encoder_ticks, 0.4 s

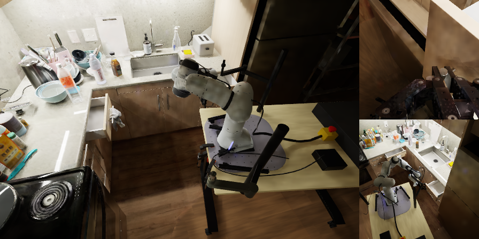R joints -22 78 -58 -113 -139 186 -79, 547 -64 -89, 54 -59 -60, 80 15 58, 13. Camera -673 349 881, 70 -4 -72, -5 -100 0
1801,2939,1386,759,466,4166,1149,13

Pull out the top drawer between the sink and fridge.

1820,2943,1377,741,468,4176,1152,26
